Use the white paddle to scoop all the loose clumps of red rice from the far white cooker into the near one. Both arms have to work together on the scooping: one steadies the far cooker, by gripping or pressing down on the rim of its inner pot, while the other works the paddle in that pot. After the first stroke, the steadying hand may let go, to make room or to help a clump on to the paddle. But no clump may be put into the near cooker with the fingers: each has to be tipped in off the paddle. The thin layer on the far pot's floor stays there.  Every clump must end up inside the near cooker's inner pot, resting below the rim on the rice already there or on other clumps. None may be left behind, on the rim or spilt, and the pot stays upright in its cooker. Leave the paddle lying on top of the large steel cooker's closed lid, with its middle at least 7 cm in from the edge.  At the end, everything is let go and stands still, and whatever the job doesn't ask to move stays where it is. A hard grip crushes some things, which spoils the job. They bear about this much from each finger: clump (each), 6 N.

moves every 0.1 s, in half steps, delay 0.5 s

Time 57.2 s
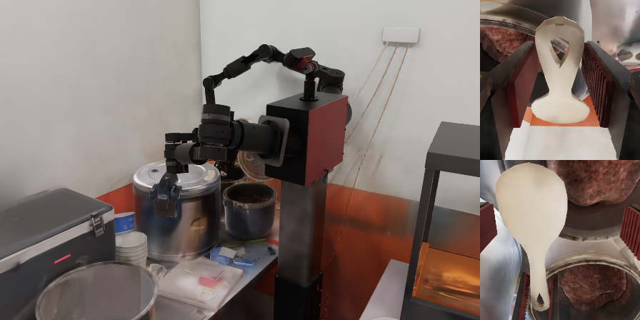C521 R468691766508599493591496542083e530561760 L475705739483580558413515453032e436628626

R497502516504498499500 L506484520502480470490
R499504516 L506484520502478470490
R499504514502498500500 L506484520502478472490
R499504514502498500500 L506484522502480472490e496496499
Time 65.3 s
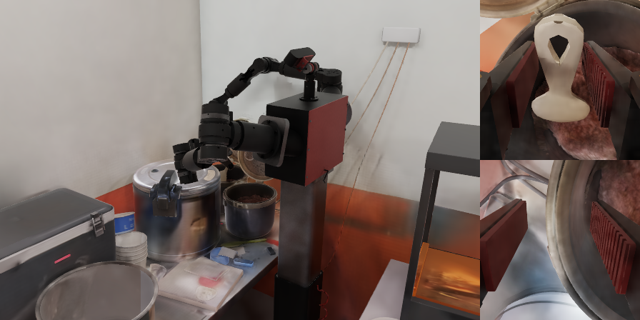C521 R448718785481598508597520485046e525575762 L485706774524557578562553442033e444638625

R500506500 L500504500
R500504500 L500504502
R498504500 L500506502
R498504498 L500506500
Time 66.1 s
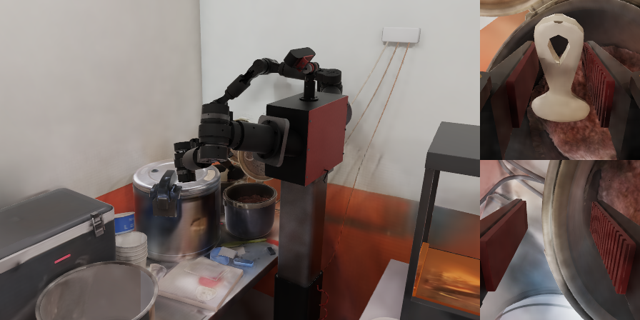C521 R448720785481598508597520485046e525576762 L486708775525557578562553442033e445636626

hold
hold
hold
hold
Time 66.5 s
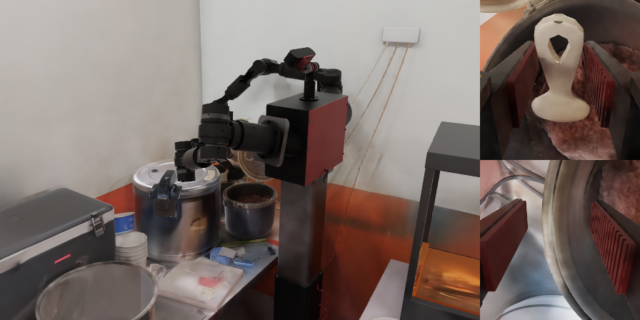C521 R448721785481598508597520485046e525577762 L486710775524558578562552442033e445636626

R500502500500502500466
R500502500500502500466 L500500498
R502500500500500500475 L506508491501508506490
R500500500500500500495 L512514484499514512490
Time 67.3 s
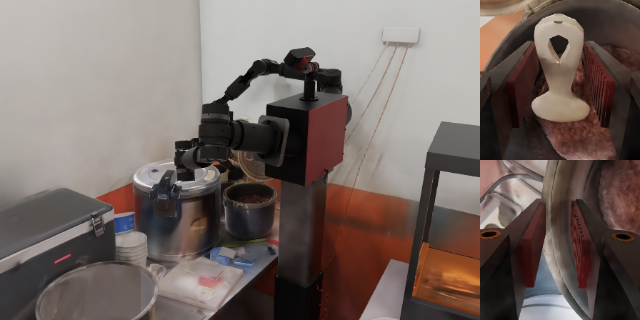C521 R448721784481598508597520484016e524577761 L487710774525558578560554441033e445635627

L483510494495498505490
L481504494491496506490e498476510
L481500492492498507490e494474509
L484500490495498505490
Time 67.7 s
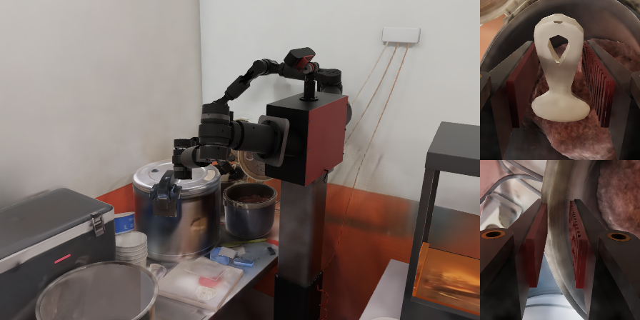C521 R448721784481598508596520483015e524577761 L488713771527560575549558435033e444634627

L489500494
L493500492497500504490
L494502489
L495502487
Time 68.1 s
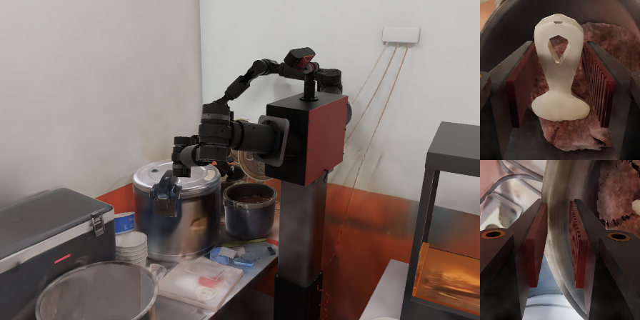C521 R448721784481598508596520483015e524577761 L485715770523565573548557434033e443632628

L494500491
L497498495
L496494497498498500490
L498492498
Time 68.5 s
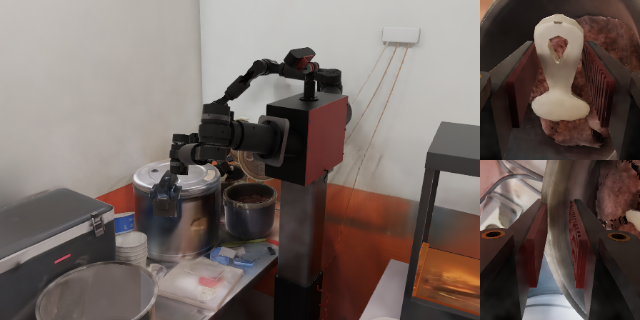C521 R448721784481598508597520483015e524577761 L484714768522567571548556432033e442630628

L498492498
L498496498
L500496500
L502494502
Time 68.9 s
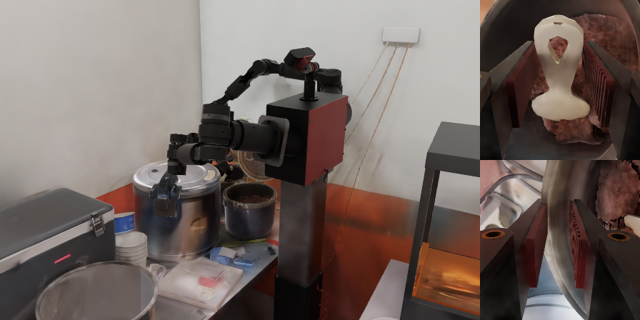C521 R448721784481598508597520484015e524577761 L484713767522567571547557432033e440629627

L502494500
L502494500
L500496500e501488506
L500496502e501486506
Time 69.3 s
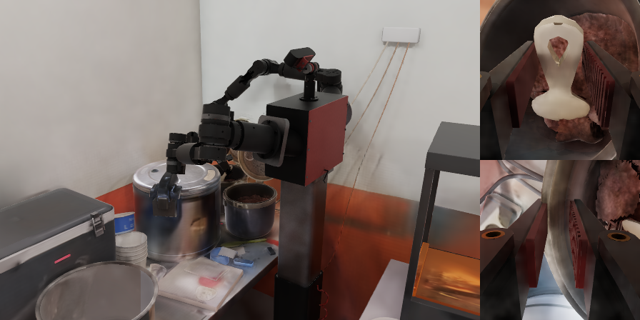C521 R448721784481598508597520484015e524577761 L483712766521568571547556432033e439628627

L500494502
L500494502
L500496500
L500496500
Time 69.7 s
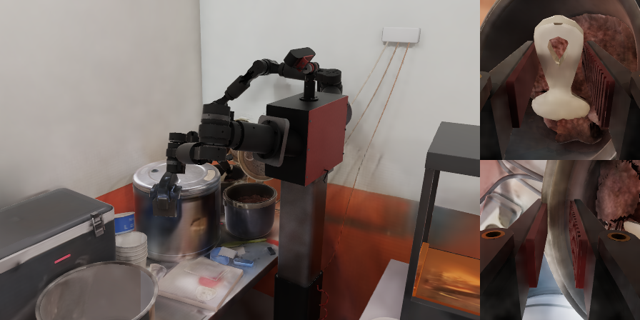C521 R448721784481598508597520484015e524577761 L484712766521568570548556432033e439628627

L502496502
L502494502
L502494500
L500496500
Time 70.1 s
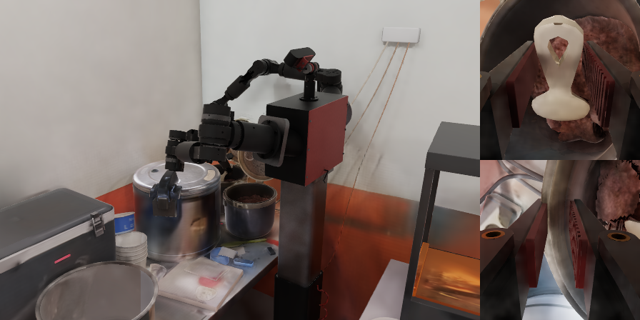C521 R448721784481598508597520484015e524577761 L484711767521568571548556432033e439626628

hold
hold
hold
hold
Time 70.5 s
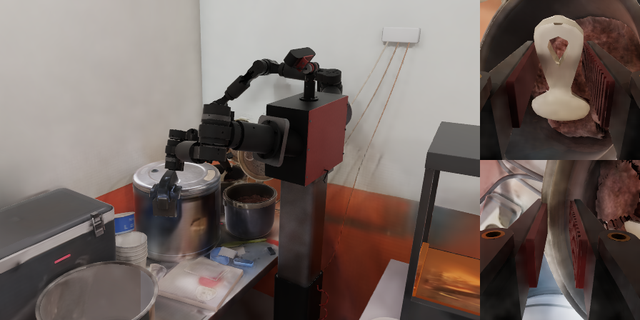C521 R448721784481598508597520484015e524577761 L484710767521568570548556432033e439625628

R500498498500500500540 L502488498502502502490
R500498500500500500540 L500476498503506505490
R502498500500502500540 L500470498503508507490
R502498498500500500531 L500468498503506507490
R500498498500500500519 L502468498503508505490
R500498498500502500510 L500470498503508505490
R502496500 L498468498503506505490
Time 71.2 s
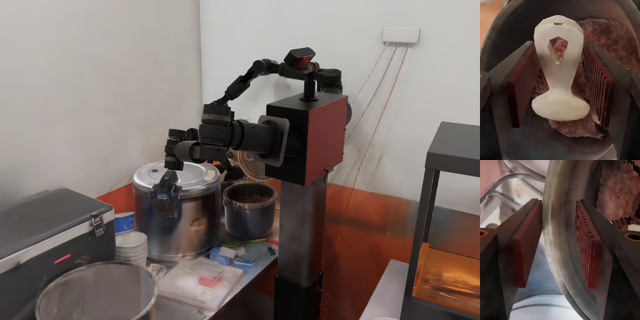C521 R448721784480598508597521485034e524577761 L484708766521568571546557432033e438625628

L500474498503506505490
R500492500 L500476498505506505490
R500484500 L501472496505508507490
R500480500 L499470496503508507490
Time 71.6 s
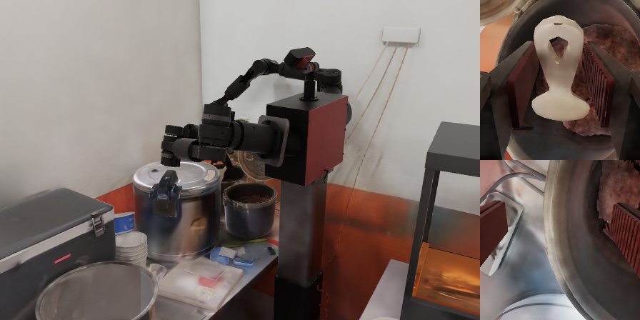C521 R448721784480598508597521484073e524577761 L485702766522567571540560431033e435621628

R500480500500498500500 L501468496503508507490
R502482500 L501470496505508507490
R502482500 L501470496505508507490e487494493
R500486500 L501478496503506505490
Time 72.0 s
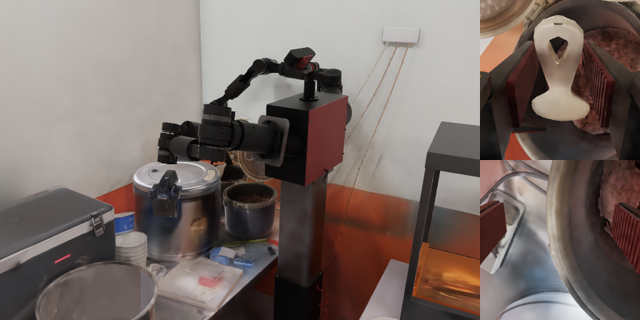C521 R447719783480598508597521484073e525576761 L485697765523566571534563430033e433618627

R504486501501496496500 L503488486502510511490
R507484504501492494500 L503498476500516518490
R505484503501492496500 L503500476500514518490
R505486503501494496500 L503504478499512516490
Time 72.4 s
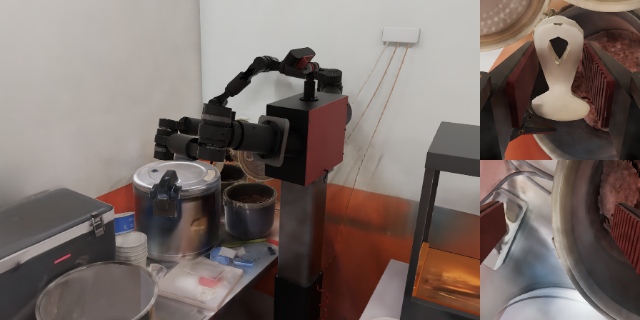C521 R448716783480598508597521485073e525573761 L485691764524566572527566430033e430614626

R507486504501494496500 L503510476498512518490
R506486501501492496500 L503512476498512518490
R506490501498494498500 L504510480499510514490
R505492503498494498500 L502510480499508514490
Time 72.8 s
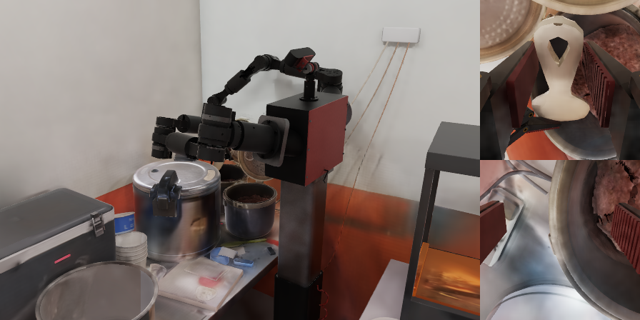C521 R449713784482598507598518489073e526572761 L486688761524567570514569429033e428612625

R507492504501492496500 L503512478501512516490
R508492502501490494500 L505512477500514518490
R506492501501494496500 L502510480499508514490
R506492501501494496500 L504510480499510514490
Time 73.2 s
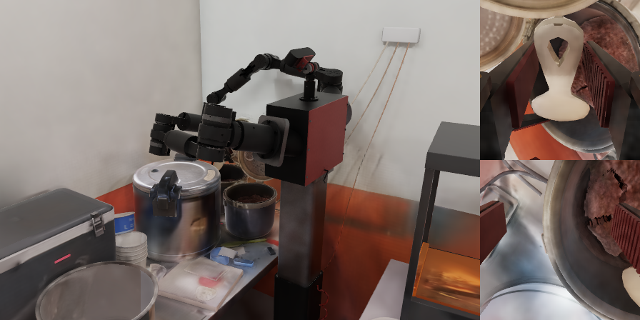C521 R451711784485599507599515494073e526571761 L487691756522570568499569428033e427609625

R510492502501490496500 L503512476499512516490
R509492504501490496500 L503512474498512518490
R505492503501494496500 L504510482499510514490
R506492501501494496500 L504510482499510514490
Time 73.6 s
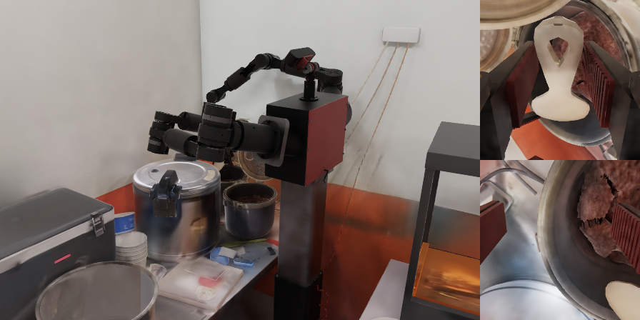C521 R452709786487599507599513501073e527570762 L488693751518573566485568428033e427608625

R508492502501492496500 L503512476499512516490
R509492504501490494500 L505512475498512518490
R506492501501492496500 L504510480499510514490
R506492501501494496500 L504508482499510514490e502504500
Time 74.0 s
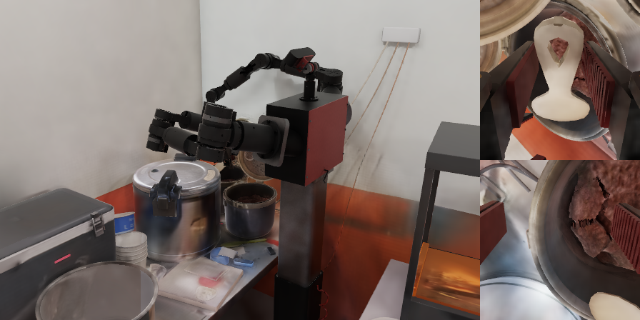C521 R454708786490599506599510507073e527570762 L488695747515575564473565429033e427606625

R508492502499492496500 L503510478499512516490e504504503
R507490504499490496500 L505514475498512518490
R505492503501494496500 L506508483499508514490
R507494504501494496500 L504510480499510514490
